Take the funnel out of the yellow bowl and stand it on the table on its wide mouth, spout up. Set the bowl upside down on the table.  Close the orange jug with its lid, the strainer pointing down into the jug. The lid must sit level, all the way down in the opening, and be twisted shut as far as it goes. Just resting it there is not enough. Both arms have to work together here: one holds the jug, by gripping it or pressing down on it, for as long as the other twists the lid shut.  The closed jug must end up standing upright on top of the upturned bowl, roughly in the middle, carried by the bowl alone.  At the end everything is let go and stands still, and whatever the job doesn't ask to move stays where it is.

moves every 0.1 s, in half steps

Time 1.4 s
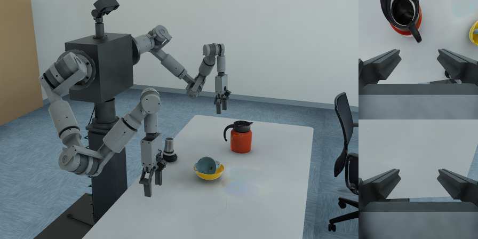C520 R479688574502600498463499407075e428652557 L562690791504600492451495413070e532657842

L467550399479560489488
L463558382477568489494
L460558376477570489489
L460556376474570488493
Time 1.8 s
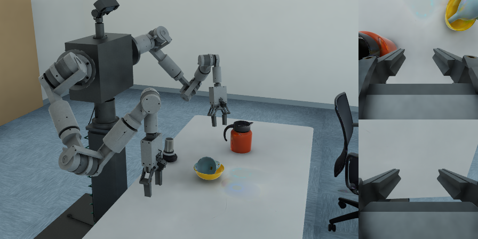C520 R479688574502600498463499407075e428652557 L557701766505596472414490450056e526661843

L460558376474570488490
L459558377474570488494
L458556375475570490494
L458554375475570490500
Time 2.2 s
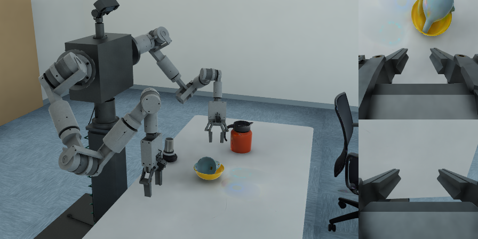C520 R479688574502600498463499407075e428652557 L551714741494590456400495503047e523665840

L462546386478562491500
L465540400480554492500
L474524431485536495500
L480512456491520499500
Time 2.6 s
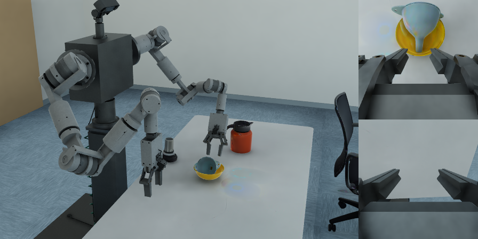C520 R479688574502600498463499407075e428652557 L547722723484585450407503535047e524665831

L485504478496512500500
L490500491
L488498496
L488498496
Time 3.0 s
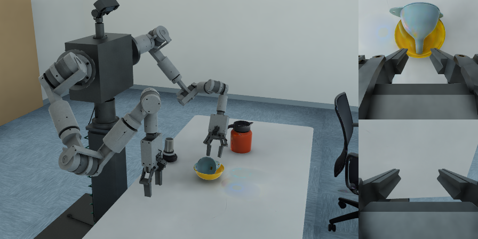C520 R479688574502600498463499407075e428652557 L546722722482585450408504538047e525665830

L490498495
L492498496
L496500500
hold
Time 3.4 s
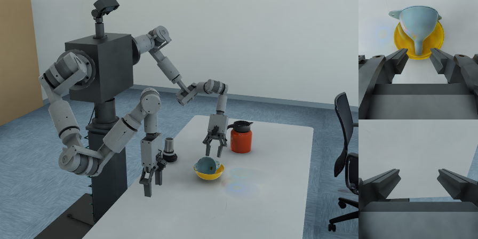C520 R479688574502600498463499407075e428652557 L545722722482584449408504539047e525665829

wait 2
L497508491
L494520485
L490536472500500500495
L488550462500500500495
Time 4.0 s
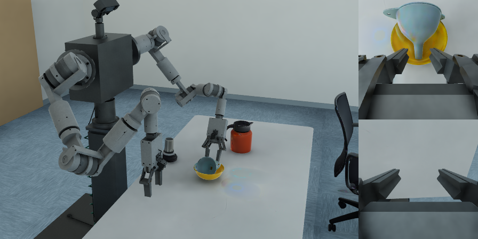C520 R479688574502600498463499407075e428652557 L544727717482584449408504539043e523666826

L487546466
L490536474
L494524483
L496518489
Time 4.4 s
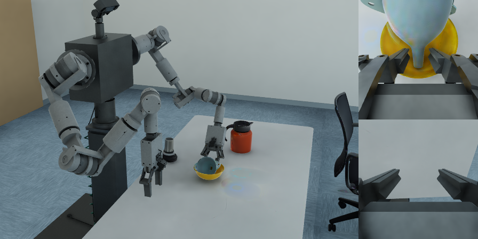C520 R479688574502600498463499407075e428652557 L542734712482584449408503539041e521668822

L498510494500500500460
L499502498500500500460
L500500500500500500471
L500500500500500500474
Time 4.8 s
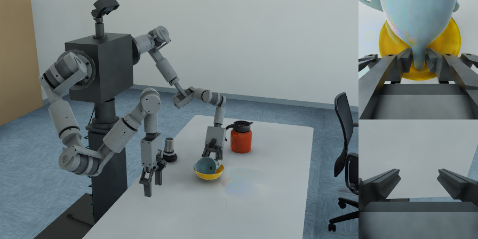C520 R479688574502600498463499407075e429653557 L542735712481584449408503539027e521668821

L500500500500500500474
L500500500500500500474
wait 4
R505504513499492498500 L500486500
R508508527497486497500 L500474500
R517516558493470494493 L501448502499498503490
R528522586491456493493e526504518 L501424504500496504490
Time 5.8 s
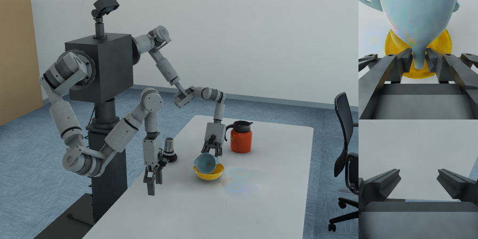C520 R481691582505600495479497402072e431654560 L541728712481584449408502538027e522668823

R535528613488444490488e539504524 L512430521496472525490
R540532626487434488494 L519444540494448547490
R542534631487432488491 L519464553493442556490
R542532630487434488494 L518472553490444559490
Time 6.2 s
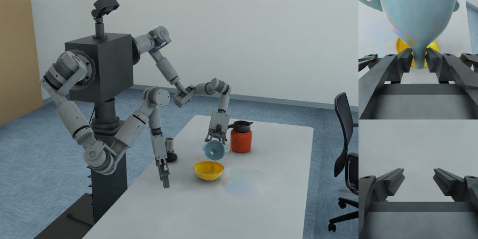C520 R489698608516598491525487404059e440656568 L545716719475573436404471505027e519669831

R540532632487434488489 L516478554489444562490
R540532632489434487494 L514480550489446564490
R540532632489434487490 L513482546493448567490
R542532631487434488494 L512482543493450569490
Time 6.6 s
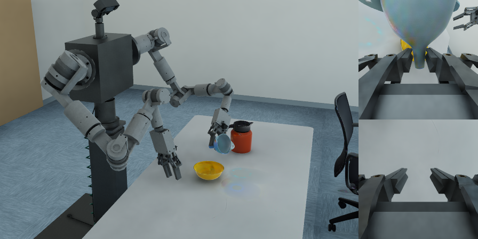C520 R498705635529595494566475430047e449658581 L547711729472555421434429474027e510673841

R542532631487434488490 L508484540493452569490
R540532632486436486495 L507488536494452570490
R540532632486436486494 L505492532494452570490
R539532635487434488500 L502494529494452570490
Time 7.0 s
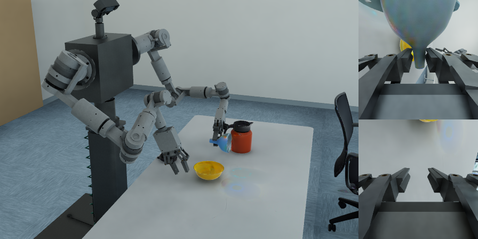C520 R507712663539592501588462472038e457657594 L549709737479538410492408463027e499676847

R540532632489434487500e517506568 L498500524492454571490
R540532632489434487500e507514572 L498504522490456572490
R533530618490444489500 L496508518488456571490
R528526605490450491500 L494512517485456569490
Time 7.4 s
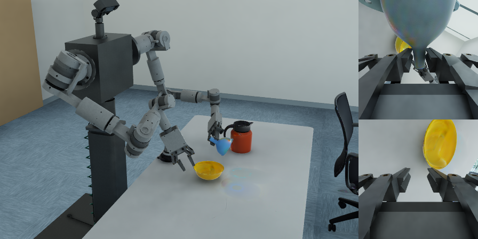C520 R514719686544589511588455513037e460658605 L549710740492525404545415474027e485679849

R520516571493466494500e494512547 L490518514481458571490
R512510545497480497500e478526538 L490520512480460572490
R501508521500492500500 L489524510480462573490
R500502506 L489528510478464574490
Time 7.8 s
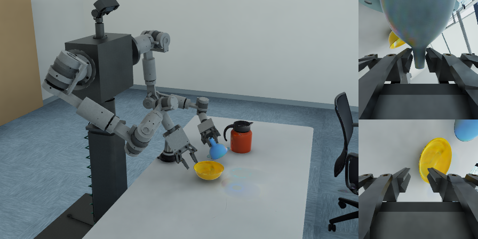C520 R518721696544588516583453531037e459660612 L547714743514511402590456508027e465681847

Re481518511 L487534511480470567490
Re478520515 L487536511482474562490
L492526507488482543490
L493518505492490524490
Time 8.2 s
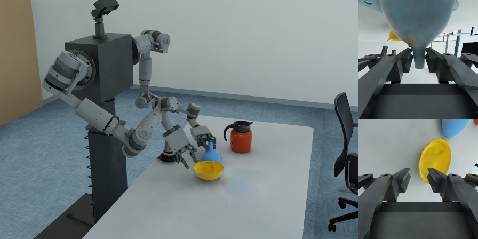C520 R518721697544588517583453531037e457662613 L545720745527509404596494526027e455681844

L497510503496496512490
L500502500e500498511
Le502498510
hold
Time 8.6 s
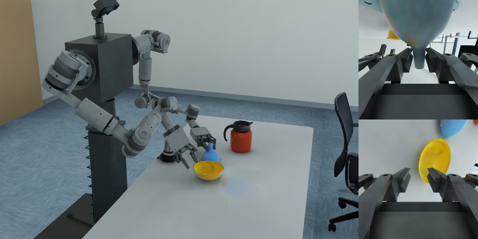C520 R518721697544588517583453530037e456662614 L545720744528508404596499528027e454681844

hold
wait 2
R505510502 L500504500
R509520507 L500510500501500497490
R518536515500502500492 L500516500
